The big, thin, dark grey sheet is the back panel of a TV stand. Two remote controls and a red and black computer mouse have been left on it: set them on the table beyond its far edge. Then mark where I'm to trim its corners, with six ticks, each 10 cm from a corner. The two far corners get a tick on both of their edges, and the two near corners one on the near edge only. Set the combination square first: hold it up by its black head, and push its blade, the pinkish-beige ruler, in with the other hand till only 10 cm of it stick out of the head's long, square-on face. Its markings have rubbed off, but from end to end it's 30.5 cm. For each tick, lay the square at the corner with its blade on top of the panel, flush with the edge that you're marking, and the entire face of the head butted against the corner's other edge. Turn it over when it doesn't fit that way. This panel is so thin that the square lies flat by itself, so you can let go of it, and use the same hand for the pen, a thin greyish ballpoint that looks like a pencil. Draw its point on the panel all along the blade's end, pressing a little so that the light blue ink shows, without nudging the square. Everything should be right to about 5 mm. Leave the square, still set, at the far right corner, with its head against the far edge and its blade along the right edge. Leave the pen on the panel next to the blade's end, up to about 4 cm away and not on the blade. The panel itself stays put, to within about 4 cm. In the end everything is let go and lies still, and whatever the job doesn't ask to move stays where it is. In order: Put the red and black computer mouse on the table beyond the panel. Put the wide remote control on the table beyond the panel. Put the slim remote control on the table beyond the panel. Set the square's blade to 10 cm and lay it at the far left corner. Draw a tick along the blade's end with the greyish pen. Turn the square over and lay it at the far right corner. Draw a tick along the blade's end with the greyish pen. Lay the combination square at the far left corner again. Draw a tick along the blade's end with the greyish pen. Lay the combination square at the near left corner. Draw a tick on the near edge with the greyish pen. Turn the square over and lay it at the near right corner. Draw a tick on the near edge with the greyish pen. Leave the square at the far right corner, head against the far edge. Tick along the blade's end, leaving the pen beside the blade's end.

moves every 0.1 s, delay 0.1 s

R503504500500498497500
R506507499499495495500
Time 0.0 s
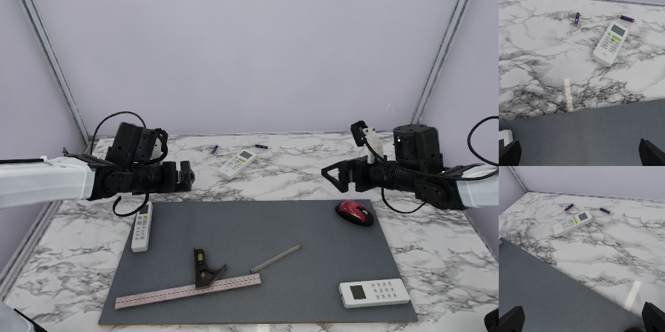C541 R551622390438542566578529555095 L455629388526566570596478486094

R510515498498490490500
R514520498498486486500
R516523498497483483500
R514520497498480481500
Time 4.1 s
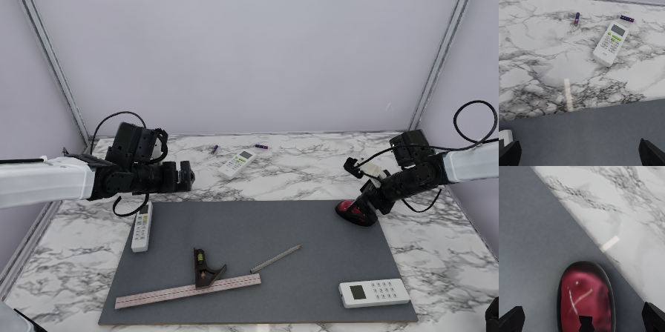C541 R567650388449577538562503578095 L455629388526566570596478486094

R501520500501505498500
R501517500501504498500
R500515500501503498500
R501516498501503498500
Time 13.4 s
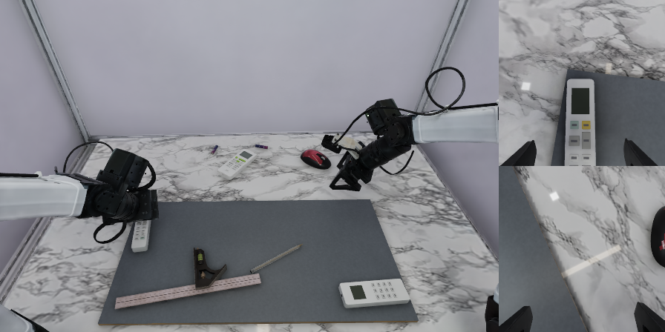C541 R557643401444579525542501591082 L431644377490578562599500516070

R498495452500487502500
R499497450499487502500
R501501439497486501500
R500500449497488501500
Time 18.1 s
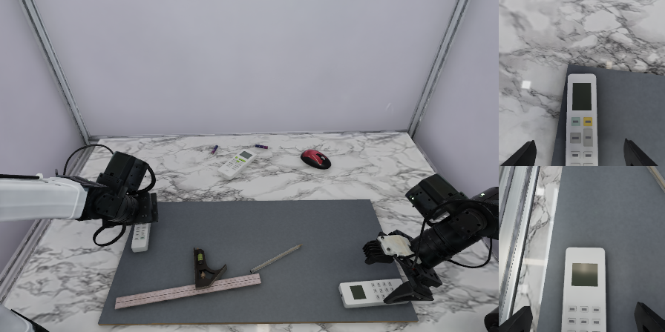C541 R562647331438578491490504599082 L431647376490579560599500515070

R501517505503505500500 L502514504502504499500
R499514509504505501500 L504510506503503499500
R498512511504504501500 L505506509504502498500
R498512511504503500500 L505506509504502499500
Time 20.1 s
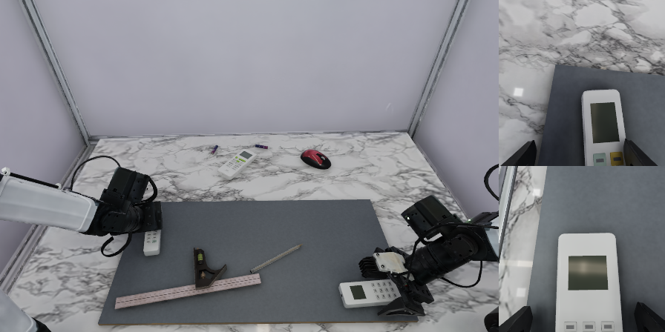C541 R562659331437578494494502600082 L432655379495575566599496512069

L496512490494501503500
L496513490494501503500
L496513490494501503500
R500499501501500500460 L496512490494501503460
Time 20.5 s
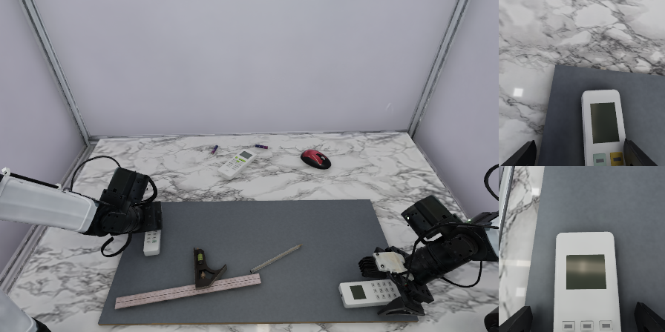C541 R562659331438578495494502600082 L432655379495575566599496512069

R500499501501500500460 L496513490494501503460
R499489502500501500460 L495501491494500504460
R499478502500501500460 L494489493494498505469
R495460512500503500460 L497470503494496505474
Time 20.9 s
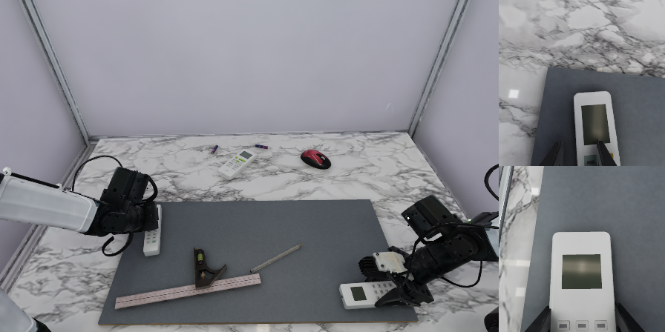C541 R563658331438578495495503600047 L434654379498576565599494510008

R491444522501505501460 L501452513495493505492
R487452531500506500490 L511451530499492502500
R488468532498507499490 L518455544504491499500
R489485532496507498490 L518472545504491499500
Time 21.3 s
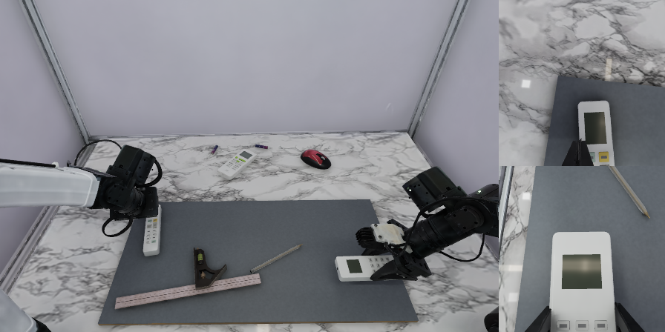C541 R558642341436577502499497600047 L434644385490580559599501516000

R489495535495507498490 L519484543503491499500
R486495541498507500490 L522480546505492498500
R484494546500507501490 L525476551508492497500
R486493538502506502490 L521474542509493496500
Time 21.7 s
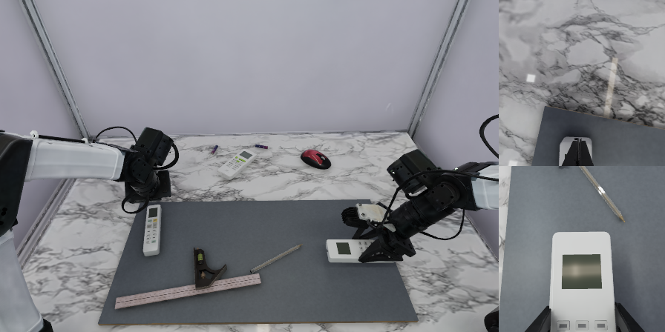C541 R555644350439579500505505600047 L438647397484582555598504522000

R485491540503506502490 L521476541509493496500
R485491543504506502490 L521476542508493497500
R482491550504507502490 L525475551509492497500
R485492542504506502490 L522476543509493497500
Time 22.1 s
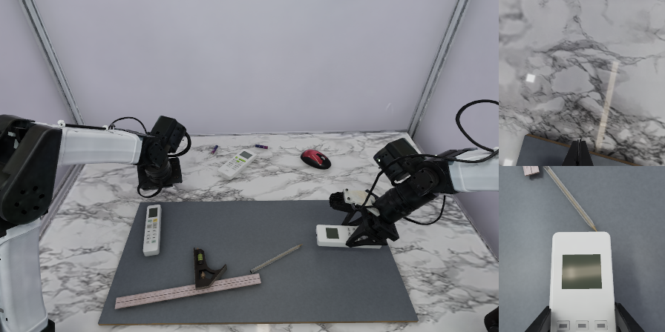C541 R551643360439580503510505599047 L442646408482582554596504526000

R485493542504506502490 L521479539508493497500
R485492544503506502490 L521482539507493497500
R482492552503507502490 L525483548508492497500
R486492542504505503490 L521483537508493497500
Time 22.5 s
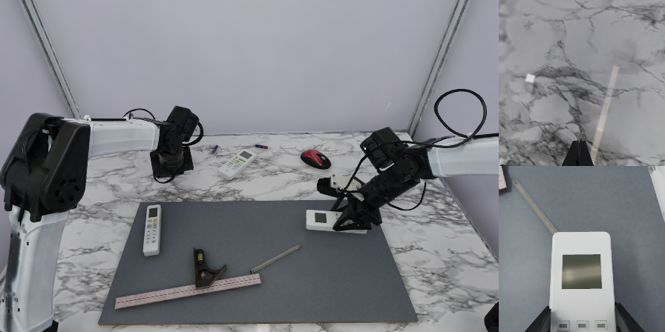C541 R546643371440580506515504599047 L447647420479581554595503531000

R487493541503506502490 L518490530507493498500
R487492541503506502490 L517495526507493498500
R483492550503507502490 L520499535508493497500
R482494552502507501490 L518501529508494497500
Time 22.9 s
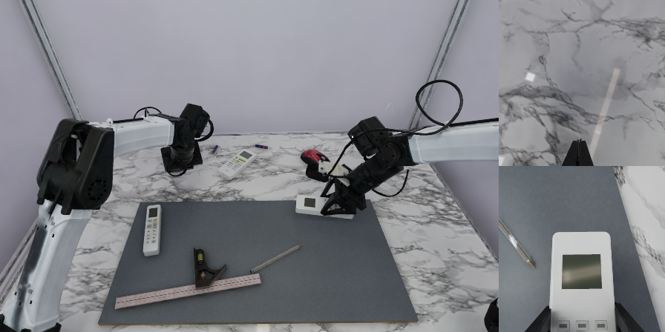C541 R541643382439579510520503598047 L450653428476581553593504536000

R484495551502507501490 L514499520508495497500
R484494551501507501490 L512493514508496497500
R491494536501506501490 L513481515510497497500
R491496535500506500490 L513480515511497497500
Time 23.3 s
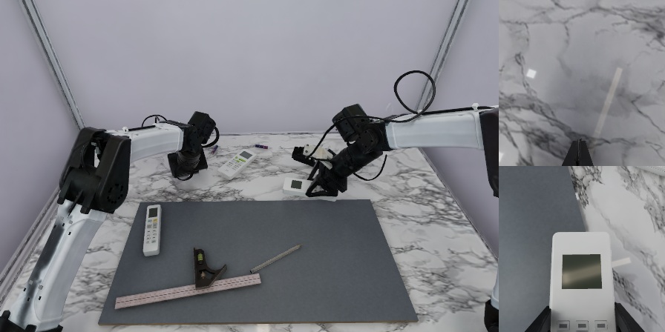C541 R535643397439578515525502597047 L450660430474583550592506538000

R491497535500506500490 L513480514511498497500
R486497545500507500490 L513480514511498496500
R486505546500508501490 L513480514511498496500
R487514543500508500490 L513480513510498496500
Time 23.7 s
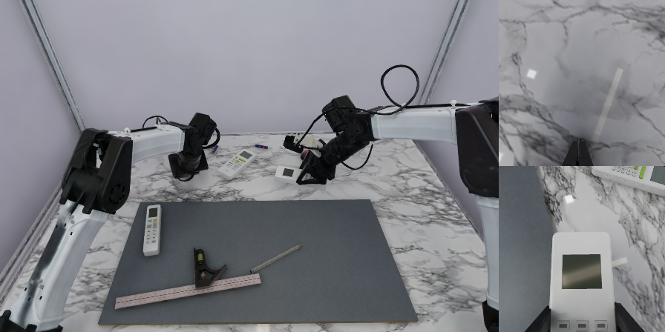C541 R531643408440578518531501595047 L451661431474582551592506538000

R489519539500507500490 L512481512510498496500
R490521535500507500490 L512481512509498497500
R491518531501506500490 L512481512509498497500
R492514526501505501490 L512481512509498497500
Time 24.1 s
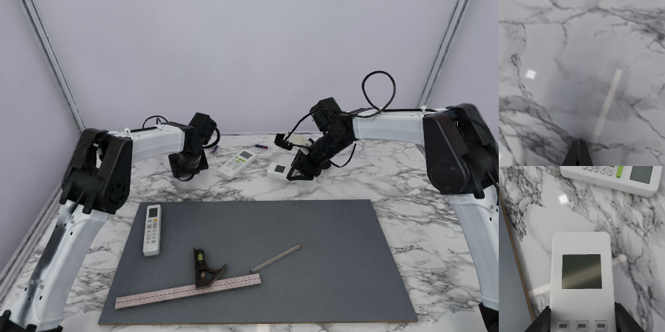C541 R527651417442579520536503593047 L451661431474582551592505539000

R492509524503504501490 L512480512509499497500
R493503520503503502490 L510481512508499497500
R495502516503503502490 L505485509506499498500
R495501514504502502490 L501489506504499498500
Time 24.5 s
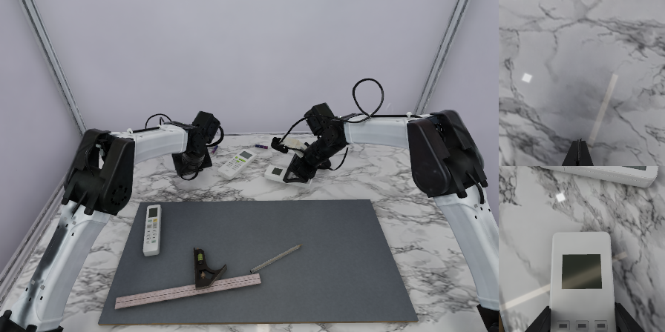C541 R526657421444580520539505592047 L454658433475579556592501540000

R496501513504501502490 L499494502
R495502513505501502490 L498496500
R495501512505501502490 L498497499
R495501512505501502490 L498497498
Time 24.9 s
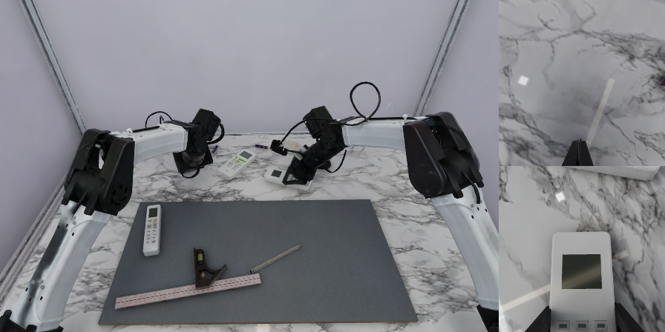C541 R526660422444580521540505591047 L454657434475578557592499540000

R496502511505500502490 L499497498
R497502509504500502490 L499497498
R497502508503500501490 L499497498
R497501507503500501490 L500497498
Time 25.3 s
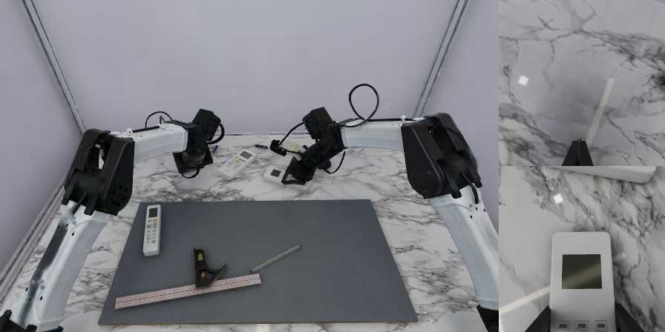C541 R525660423443579522541504591047 L454657434475578557592500540000

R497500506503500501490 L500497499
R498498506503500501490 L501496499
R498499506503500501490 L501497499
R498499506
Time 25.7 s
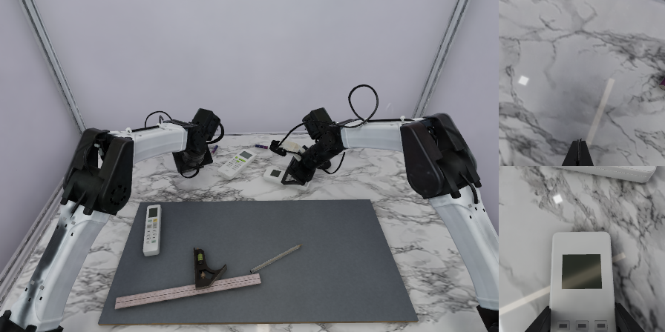C541 R525660423443579523541503591047 L454656434475578557592499540000

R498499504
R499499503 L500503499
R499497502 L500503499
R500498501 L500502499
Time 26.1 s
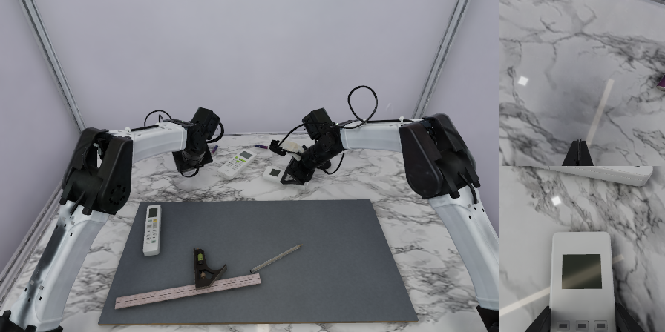C541 R525661424443578524541502591047 L454656434475578558592499540000

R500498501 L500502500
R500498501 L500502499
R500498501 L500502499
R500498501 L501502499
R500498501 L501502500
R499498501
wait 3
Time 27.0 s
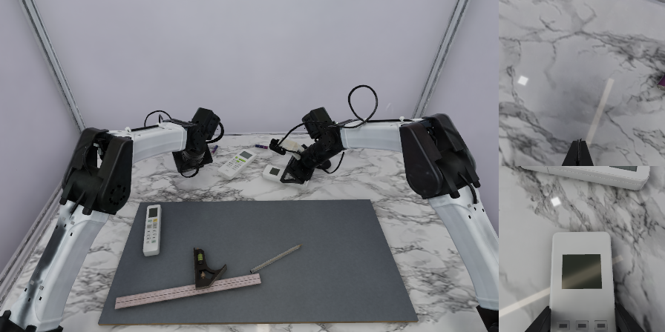C541 R525660425442578524541501591047 L454656433476578557592499540000

hold
hold
R501501499499500500536 L500491499
R501501499499500500536 L499481497500501500500
R501491499499500500533 L496465486500503500540
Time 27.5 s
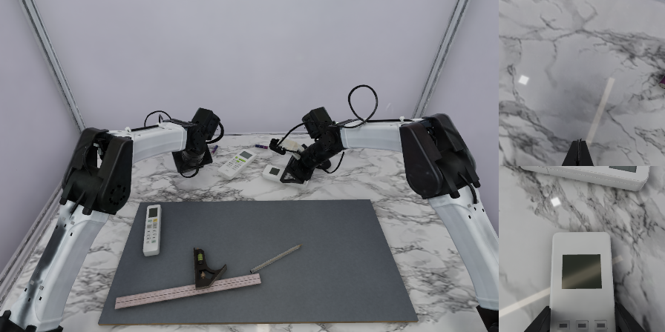C541 R525660425442578525541501591080 L454656433475579556592500540000

R501481498 L494449476501505500540
R503468496 L491450465502506500540
R505458494 L489460460503506499531
R507452493498500499500 L490479460502506500527
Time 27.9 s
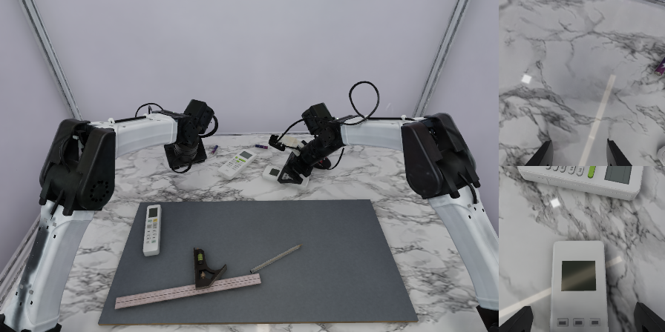C541 R524656426443578524541502591081 L450643423477579556593501537055

R516449487498501497476 L492495461502506500514
R525448482499502496476 L495499463502507499500
R533450477499502494485 L495497462503507499500
R540459471498502492500 L496491464505507498500
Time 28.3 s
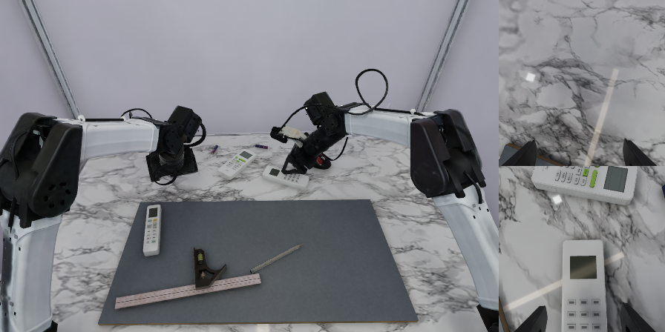C541 R527648424444580523541503591059 L446644410478581555594503533068

R544472466496502490500 L496489465506506497500
R546484461495502489500 L496491464505506498500
R546489459494502489500 L495494463504506498500
R545487459495502489500 L494496462504507499500
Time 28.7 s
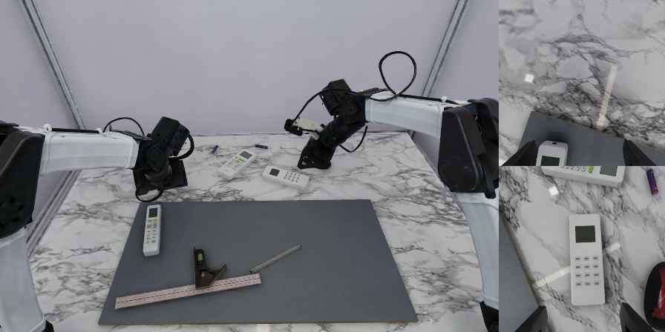C541 R539640415452585522544502590058 L442641394482580557596502528068

R543485460496502490500 L493497461503507499500
R543486458496501490500 L494501463503506499500
R542488456496501490500 L495505466503506499500
R542491455495501490500 L495510467502506499500
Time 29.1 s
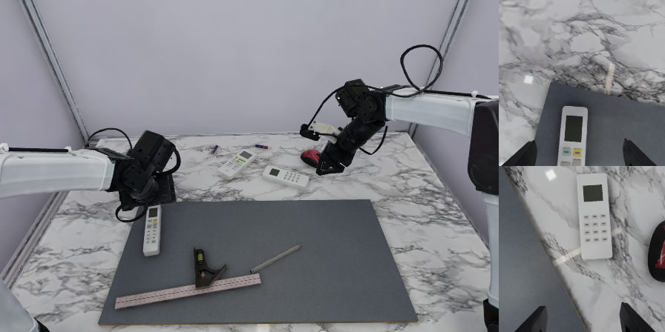C541 R549636406459589521546501589058 L439640381485579559597501523068

R541494453495501490500 L497513476502505499500
R541495453495500490500 L500512487502504499500
R541497452494500490500 L503513496502503499500
R540498451494500490500 L504511499502502499500
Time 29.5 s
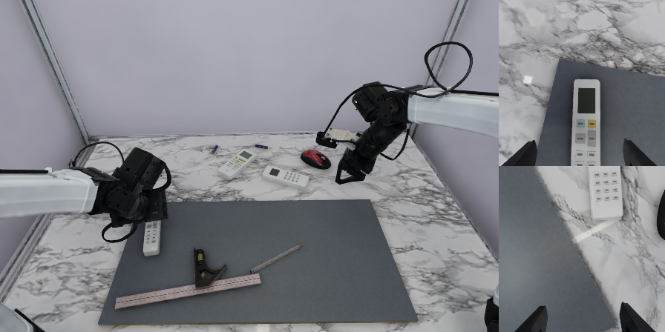C541 R560635395466592518547500588058 L437643374487579560598500520068

R539500450494500490500 L503508500
R539502448493500490500 L504505501
R537503450493500490500 L503504501
R534504453493500491500 L503505500
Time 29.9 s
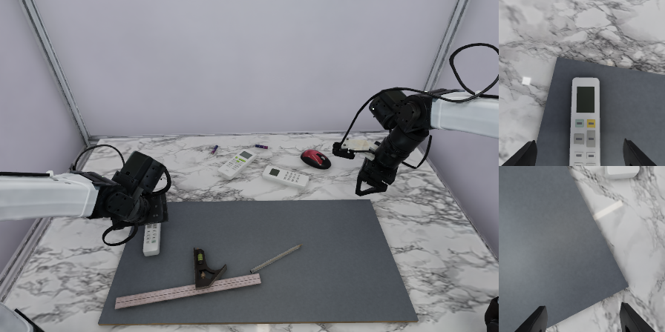C541 R569634384473595515548499588058 L437644374488579560598500520068

R530505457494500492500 L502505500
R526506461494499493500 L502505500
R522505466494499494500 L501503500
R518505473495499495500 L501502501
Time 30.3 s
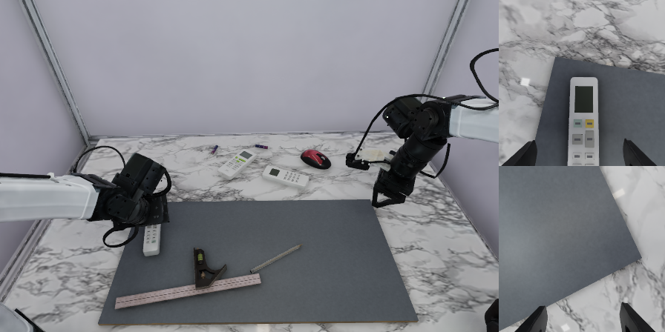C541 R575634376477597513548499588058 L438645374489578561598499519068

R516505475495499495500 L501502500
R515505475495500495500 L500503499
R515505475495500495500 L499503499
R515504475495500496500 L499503499
